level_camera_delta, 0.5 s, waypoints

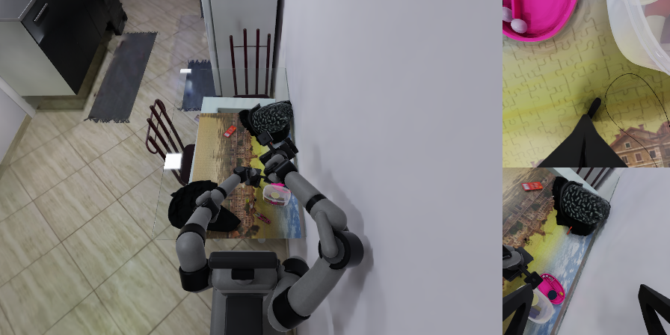R 103 868 594, 1 60 80, 80 -49 35, 89. L 37 1336 678, 29 96 -1, -30 8 -95, 0. Camera 1352, 0 86 51, 100 0 0

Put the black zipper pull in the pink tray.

R500500500500500500500 L498491498499499503524
